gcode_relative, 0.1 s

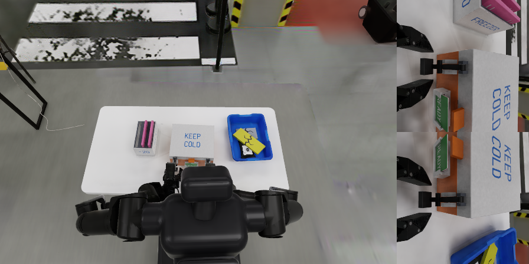R 323 -58 64, 70 -5 -72, -7 -100 0, 54. L 340 125 61, 72 -5 -69, -7 -100 0, 54. Camera -129 30 1339, 49 -3 -87, -3 -100 2

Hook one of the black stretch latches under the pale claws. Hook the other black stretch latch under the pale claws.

T1 G91 G1 X0.0 Y0.0 Z0.0 A0.0 B0.0 C0.0 S11.8
T2 G91 G1 X-0.3 Y-0.2 Z0.4 A0.0 B0.0 C0.0 S11.4
